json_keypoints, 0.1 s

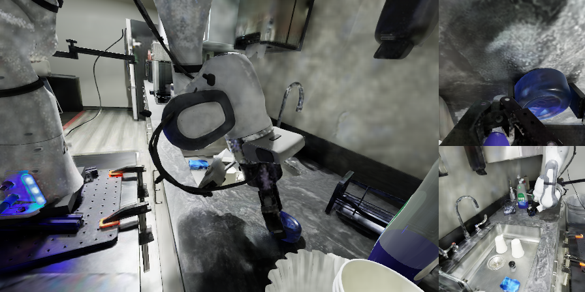R 467 -286 15, 35 -30 -89, 59 80 -4, 59. Camera 205 -476 299, 42 82 -39, 90 -41 11
{"arm": {"points": [425.2, -249.7, 121.3, 443.5, -317.5, 16.2, 490.6, -253.7, 13.2]}}

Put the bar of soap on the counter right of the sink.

{"arm": {"points": [424.7, -248.1, 119.8, 454.7, -299.5, 13.8, 478.0, -268.1, 12.4]}}
